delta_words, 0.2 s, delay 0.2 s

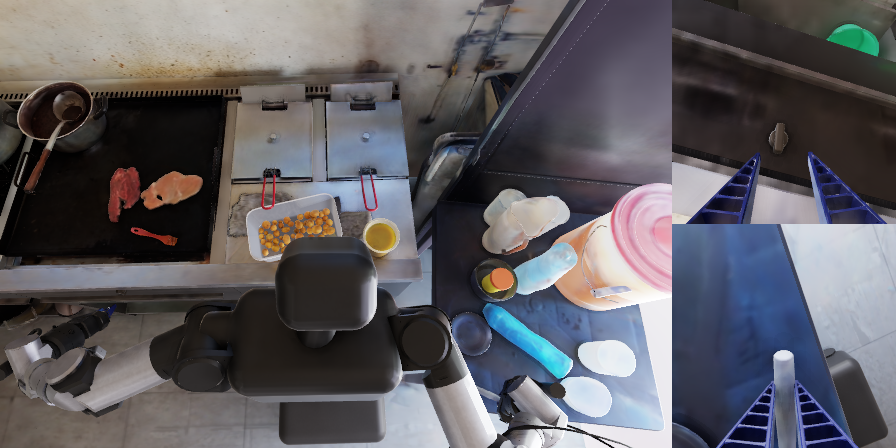R 515 1227 -128, 17 98 -8, -41 0 -91, 18. L -730 1151 141, 6 85 53, -95 21 -24, 45. Camera 1279, 0 94 35, 100 0 0

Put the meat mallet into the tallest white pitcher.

R left 27 up 58 away 12 tipaway 2 tipleft 6 close 6 L right 0 tipaway 0 open 1
